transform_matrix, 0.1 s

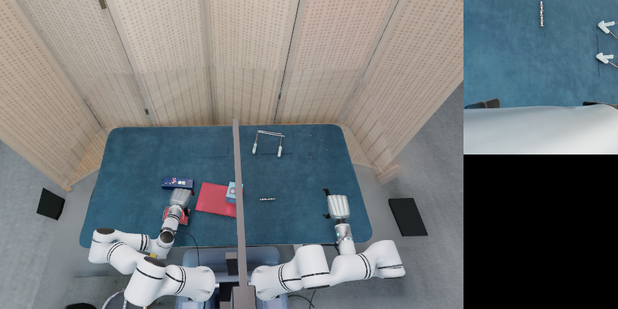R 329 -438 150, 44 39 -81, 88 0 48, 104, tips -23 69 135, -34 161 135, -34 87 88, -48 86 75, -63 84 62. L 364 186 76, -8 -39 -92, 98 -19 0, 96, tips 13 77 132, 27 163 136, 35 91 91, 42 91 65, 60 93 55. Camera -105 12 1300, 52 -3 -85, -3 -100 1
right matrix: -0.189 0.876 0.445 0.329 0.920 0.000 0.391 -0.438 0.343 0.483 -0.806 0.150; gripper: 0.104; thumb: -0.023 0.069 0.135; index: -0.034 0.161 0.135; middle: -0.034 0.087 0.088; ring: -0.048 0.086 0.075; little: -0.063 0.084 0.062
left matrix: 0.171 0.982 -0.079 0.364 0.901 -0.189 -0.391 0.186 -0.399 -0.004 -0.917 0.076; gripper: 0.096; thumb: 0.013 0.077 0.132; index: 0.027 0.163 0.136; middle: 0.035 0.091 0.091; ring: 0.042 0.091 0.065; little: 0.060 0.093 0.055

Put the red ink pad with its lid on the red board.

left matrix: 0.169 0.984 -0.062 0.355 0.934 -0.180 -0.310 0.214 -0.316 -0.005 -0.949 0.064; gripper: 0.102; index: 0.027 0.163 0.137
